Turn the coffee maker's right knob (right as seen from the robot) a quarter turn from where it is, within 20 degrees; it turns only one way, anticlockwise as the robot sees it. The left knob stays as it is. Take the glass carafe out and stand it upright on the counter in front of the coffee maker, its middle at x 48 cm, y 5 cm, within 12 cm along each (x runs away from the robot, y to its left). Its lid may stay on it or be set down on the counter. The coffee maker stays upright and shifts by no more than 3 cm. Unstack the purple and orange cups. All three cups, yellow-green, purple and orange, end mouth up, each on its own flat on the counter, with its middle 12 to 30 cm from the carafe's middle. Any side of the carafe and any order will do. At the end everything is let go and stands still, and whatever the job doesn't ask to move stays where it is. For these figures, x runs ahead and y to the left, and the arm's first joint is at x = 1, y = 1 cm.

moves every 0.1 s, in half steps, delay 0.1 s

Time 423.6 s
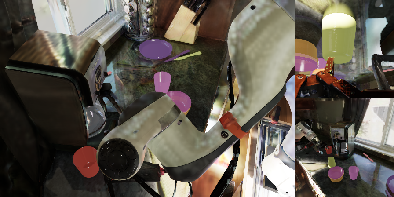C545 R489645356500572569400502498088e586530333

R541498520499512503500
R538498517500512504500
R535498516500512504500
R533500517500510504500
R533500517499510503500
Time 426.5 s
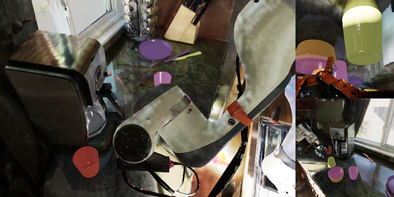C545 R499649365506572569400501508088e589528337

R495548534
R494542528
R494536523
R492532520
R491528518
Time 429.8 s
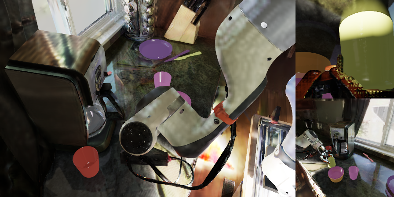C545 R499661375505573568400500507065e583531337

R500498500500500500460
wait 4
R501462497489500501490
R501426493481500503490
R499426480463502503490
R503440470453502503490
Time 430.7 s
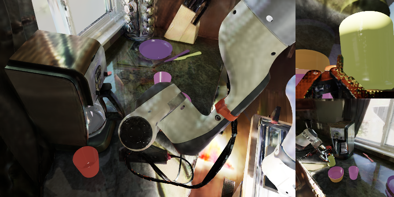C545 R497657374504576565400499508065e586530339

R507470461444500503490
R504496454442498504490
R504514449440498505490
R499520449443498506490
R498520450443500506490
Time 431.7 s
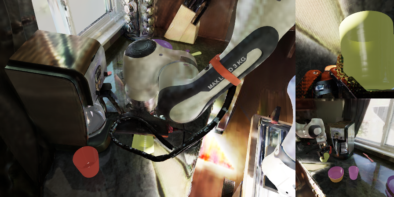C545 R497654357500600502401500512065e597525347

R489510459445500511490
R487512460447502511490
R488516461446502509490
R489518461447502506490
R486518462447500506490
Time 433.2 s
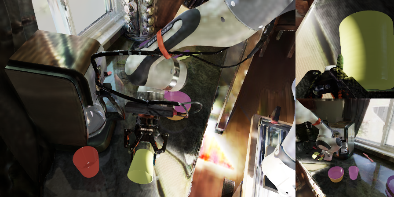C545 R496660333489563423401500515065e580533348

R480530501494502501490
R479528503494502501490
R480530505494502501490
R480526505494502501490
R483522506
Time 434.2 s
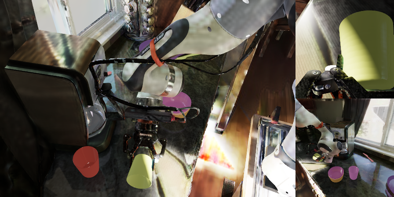C545 R495665332489560421401501515065e575536348

R489508505
R495506503
hold
hold
hold
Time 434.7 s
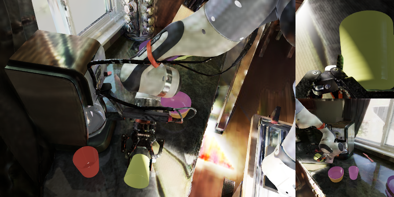C545 R493666333488559420401501515065e573537348

hold
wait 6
R502498499517500498523
R502500499531500496523
R504502496546500493523
R509500491553502489516
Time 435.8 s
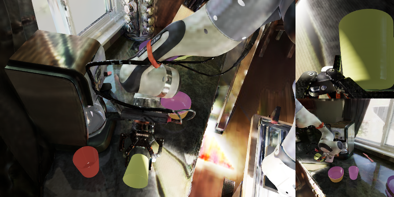C545 R492667334488565425401500515076e574536347

R513496489555502490508
R514496493555502490500
R516496496555504490500
R515498499555504490500
R513500500554504491500
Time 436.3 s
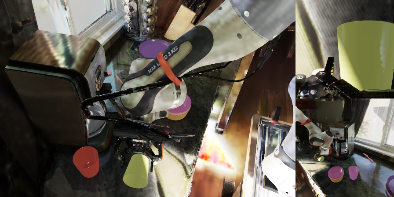C545 R492667332493587451401500514088e582531342

R511500499555504493500
R509500500553504494500
R508500503553504494500
R508498503553504494500
R506498504553504494500
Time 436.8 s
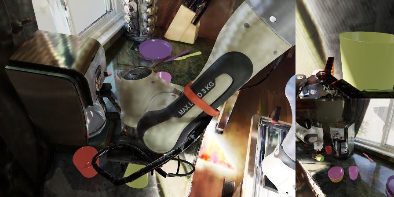C545 R493667331499599483401501514088e586530338

R502498504553504494500
R499496503553502494500
R496498504553502494500
R492500506555502493500
R487502506556502492500
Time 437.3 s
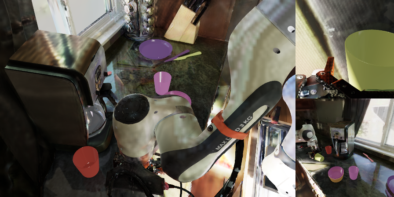C545 R495667330503599515401500515088e587530332

R486502507558502491500
R483500506561502492500
R480500505561502492500
R479500506545500496500
R479500506530500498500
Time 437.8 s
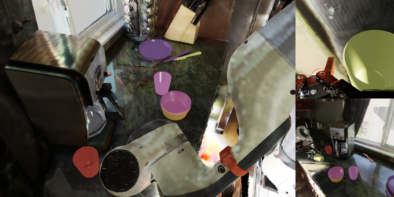C545 R496667330508589545401502516088e583534323

R479498512518500500500
R483494515512500501500
R487490513509500500500
R491490509507500501500
R493494504507500501500
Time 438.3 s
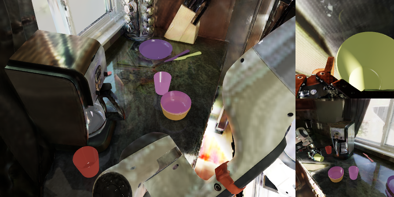C545 R494667331509585552401501516088e580538318

R496498500
hold
hold
hold
hold
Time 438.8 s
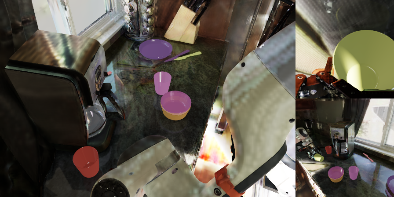C545 R493667331509583555401500516088e580538316

hold
hold
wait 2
R502500499497500499460
R502500499497500499460
R502500499497500499460
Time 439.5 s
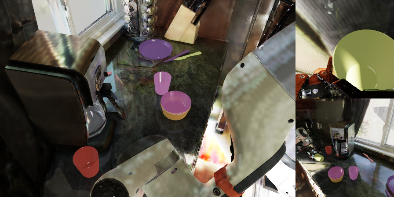C545 R493667331509583555401500516080e580538316

R502500499497500499460
R502500499497500499460
R502500499497500499460
R502500499497500499460
hold
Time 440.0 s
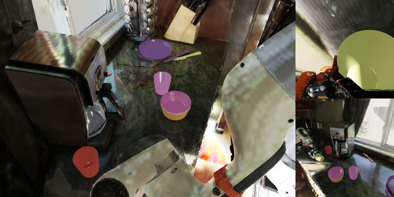C545 R493667331509583555401500516074e580538316

R503500496
R502500495
R502500495
R504476494483498502490
R503450492467498505490
R501442488453498508490
R503444487445500510490
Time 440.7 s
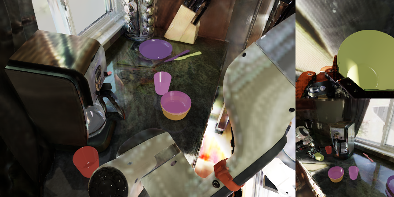C545 R492663330508587548401500516074e582536320

R505460482443500511490
R506478477443500511490
R504492471445498510490
R503500470445498511490
R499502471447498511490
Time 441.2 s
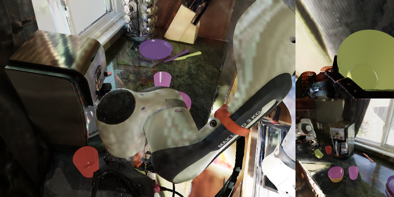C545 R490656327503599514401501516074e589529333

R497502472447500511490
R496500473449500510490
R495500476449500510490
R495500476450500511490
R494500479450502511490
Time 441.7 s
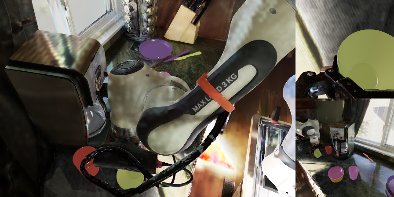C545 R489655321498597478401501515074e591528338

R494500479452502511490
R497500479451502509490
R496500478450500507490
R495504480451500504490
R493510481451500504490
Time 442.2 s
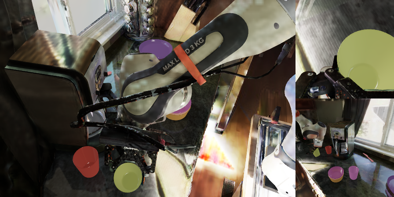C545 R487651315490583446401499516074e590528341

R487512482451500504490
R485528487465500502490
R485540496479500499490
R487548497491500495490
R491548495497500495490
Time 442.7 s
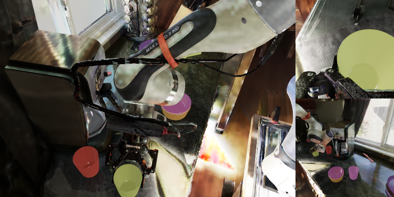C545 R486651313487566426401497515074e585530342

R492546497499500494490
R494542501499502494490
R494542505497502495490
R495538507497502495490
R495534509499502494490
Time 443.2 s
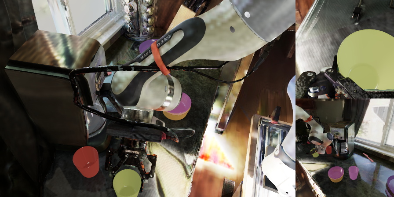C545 R486655311487564424401497515074e581532340

R497530508501502493490
R496526506501502493490
R496522504501502493490
R496522506501502493490
R496522506501502493490
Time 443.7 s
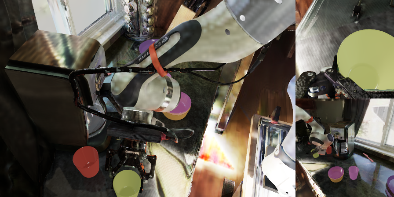C545 R486656311487563424401498515074e579533340

R497516504502502495490
R498510501
hold
R499496498
R502496499
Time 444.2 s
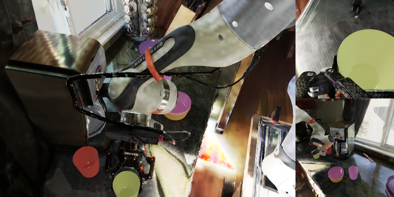C545 R485659312488564424401500515074e577535340

R502496499
R503496501
R503498501
R503498501
R503496501
R503498501
R503498501
R504456504500500500515
R505416511500500500515
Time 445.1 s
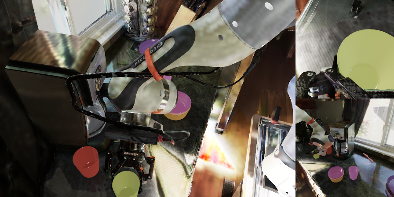C545 R485659312488564424401500516074e578534340

R505386524506498499515
R506368535513496500509
R507398546527492500500
R505434551539490498500
R502474553548488498500
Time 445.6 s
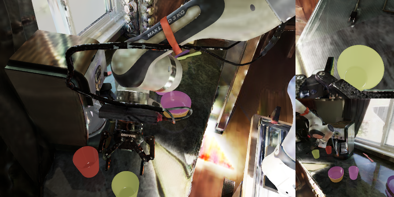C545 R485641317490570429401499513088e588529344

R496500551553488498500
R492510551555486498500
R491512554555486498500
R489508555555486498500
R487506555553486498500
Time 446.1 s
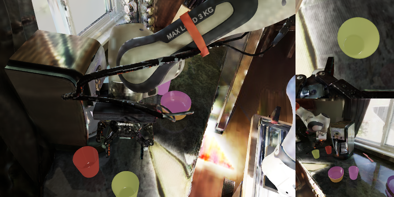C545 R484639327496590456400498504088e594526345

R487504555553486498500
R487502555553486498500
R489502555553486498500
R489502555553484498500
R488504553553484498500
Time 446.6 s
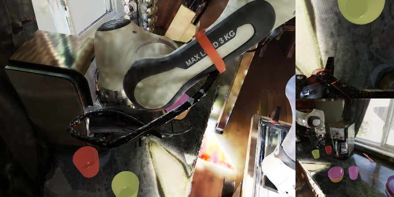C545 R483639338500599489400499495088e594526343

R486506554552484497500
R486506554554484496500
R485508556555484493500
R488508557556484492500
R488508557556486492500
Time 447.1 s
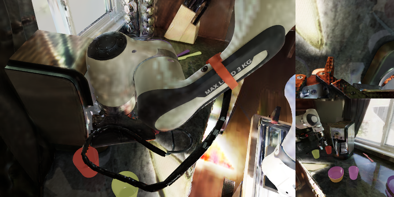C545 R481638348498598522401501486088e593527341

R488506557556486492500
R488504557556486492500
R488502557556486492500
R489502559558486491500
R490502543542490490500
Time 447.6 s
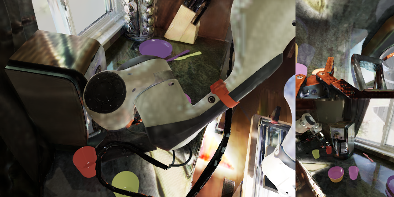C545 R480638357496585553403508479088e589528337

R491502540538490492500
R488500539537490493500
R491498540537490493500
R495500529530494492500
R495502527525494492500
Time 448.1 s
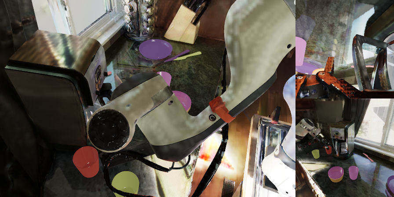C545 R478638364493571570404514476088e586530334

R495500525525494492500
R494500528526494494500
R495500527528494493500
R495500527528494493500
R497502521522496491500
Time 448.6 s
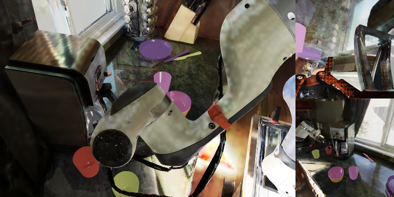C545 R478637368491562578405517475088e584532332

R498502514516498492500
R499502512510498493500
R497498508508498494500
R497498508508498494500
R499498507508498494500
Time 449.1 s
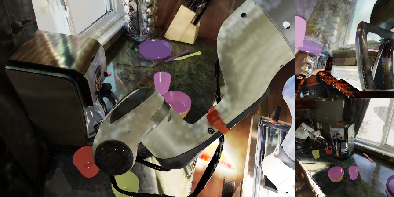C545 R477637369491558581405519475088e582533330

R498500505506498495500
R499502503504498494500
hold
hold
hold
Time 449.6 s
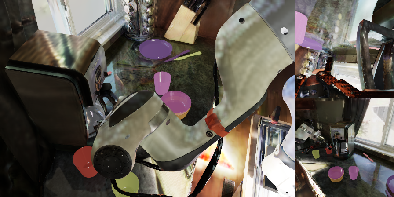C545 R477638370491556583406522476088e582533329

hold
hold
hold
hold
R500508509498500501460
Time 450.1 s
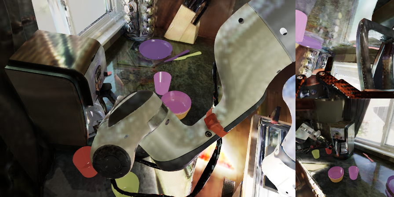C545 R477637370492555583406523475088e581534329

R496514520498498501460
R495526534498498501460
R493536544498496501466
R492536538498496501475
R493536535498496501484
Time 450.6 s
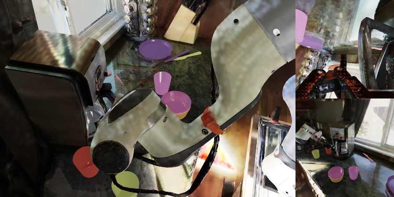C545 R477639374492555583406523476053e580534329

R493532530498496501493
R493528526
R494526523497496504500
R493524521497496504500
R494524519497496504500
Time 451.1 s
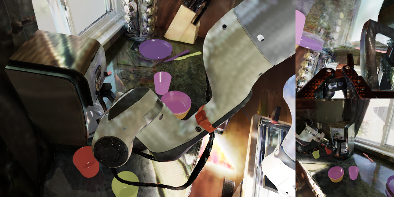C545 R476642379493555583406524476041e578536329

R494524519497496504500
R495524518497496504500
R495522513497496504500
R496518511497496504500
R498516505497496504500
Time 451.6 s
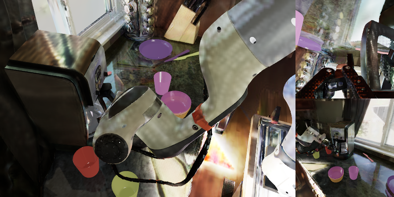C545 R476644382493555583406525476041e577536329

R497514504496496504500
R496514502496496504500
R499514503496496504500
R502512504
R503508501
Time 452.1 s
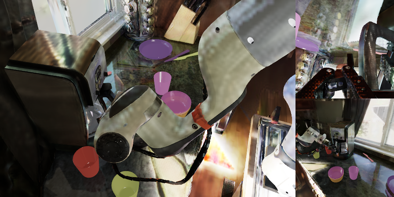C545 R475645383491555583406524474041e576536329

R504504498
R503500496
R502496495
R502496495
R501496497
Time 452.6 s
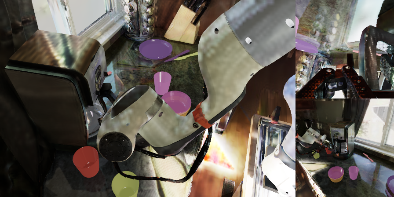C545 R475647383490556582406523474041e576536330

R501496497
R502498499
hold
hold
hold
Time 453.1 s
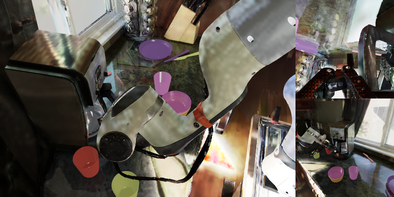C545 R475646383490556582406522473041e577536330

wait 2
R500498500502502499460
R500498500502502499460
R500498500502500499462
R500498500502502499471
R500498500502500499478
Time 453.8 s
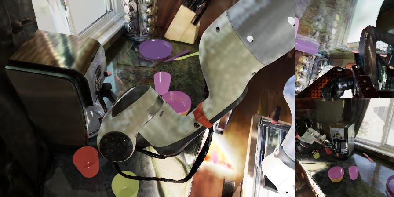C545 R475646383490556582406522473022e577536330

R499498498502500499479
R496498497500500500479
R496498497
R496498497
R496498497
R496498497
R520492495500512500490
R541486493500526500490
R569484486500532500490
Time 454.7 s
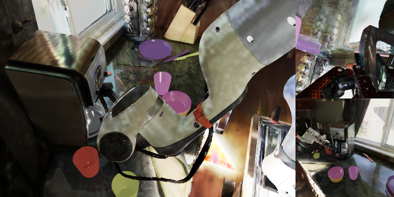C545 R477646383493556583406523476020e577536330

R584484481499532503481
R577486480499524503482
R586486480498518505483
R597488483498514505483
R605488486498512505490
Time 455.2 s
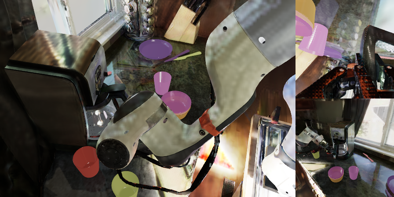C545 R489646380506555584404525490018e579535330

R614486486496512506490
R615486485496512506490
R614486486496510506490
R613488484496512506490
R611488481498512505490
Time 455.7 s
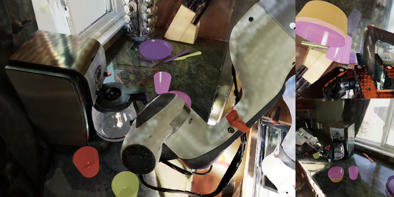C545 R506646377510555583403525496018e588529334

R607490481498514505490
R593504481499512507490
R575514485497512508490
R560520490499510507490
R542516495498510505490
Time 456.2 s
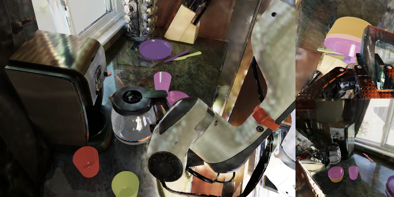C545 R522648373514555582403525500018e595526338

R525518497499508507490
R514518497497506508490
R505520497497504508490
R504522498499504507490
R502524499498504505490
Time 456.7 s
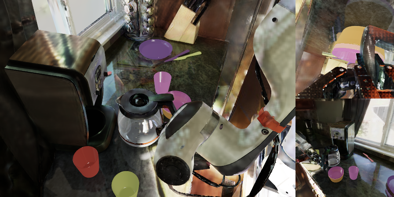C545 R526651372516555582403525502018e595526338

R500524500501504506490
R498526501499504507490
R499520503499506507490
R499514503499506507490
R499508503498506505490
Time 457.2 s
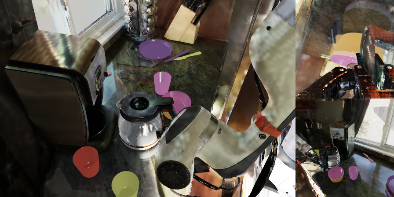C545 R527655372515555582403525501018e593527336

R499504503498506505490
R499502503498506505490
R497502504498506505490
R497502504498504505490
R497502504
R498500505
